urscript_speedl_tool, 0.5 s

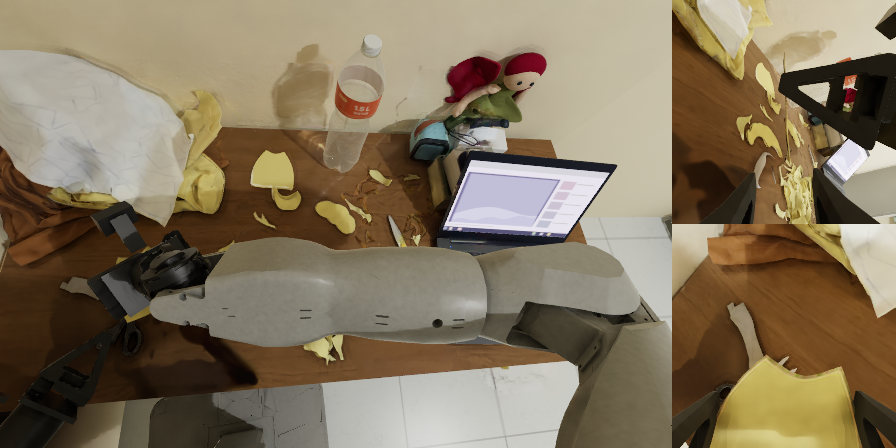R -232 544 116, -58 78 25, 68 29 67, 83. L -261 549 10, 43 16 89, 47 -88 -8, 35. Camera 693, 14 92 36, 99 -15 0

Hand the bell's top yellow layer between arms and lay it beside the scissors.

speedl(in_tool([0.001, 0.000, 0.000, 0.00, 0.00, 0.00]), a=5) # right
rq_move(34) # right
speedl(in_tool([-0.004, 0.002, 0.000, 0.00, 0.00, 0.00]), a=5) # left
rq_move(156) # left
